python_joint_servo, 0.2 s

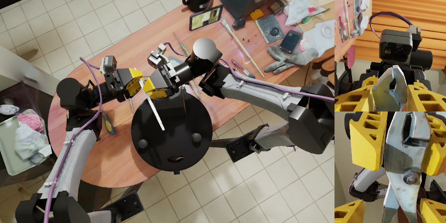R joints 24 94 55 39 -68 89, 308 -7 278, -3 100 0, 1 0 -100, 53. L joints -22 105 66 37 69 -96, 360 -1 268, -2 -100 -2, 14 -2 99, 30. Camera 148 10 775, 16 -8 -98, -44 -90 0
right.servo_j([0.414, 1.646, 0.956, 0.683, -1.185, 1.554])
right.gripper.move(0.053)
left.servo_j([-0.383, 1.837, 1.158, 0.643, 1.212, -1.673])
left.gripper.move(0.030)

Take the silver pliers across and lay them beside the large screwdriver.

right.servo_j([0.391, 1.632, 0.934, 0.665, -1.206, 1.542])
right.gripper.move(0.054)
left.servo_j([-0.362, 1.824, 1.144, 0.653, 1.235, -1.679])
left.gripper.move(0.000)
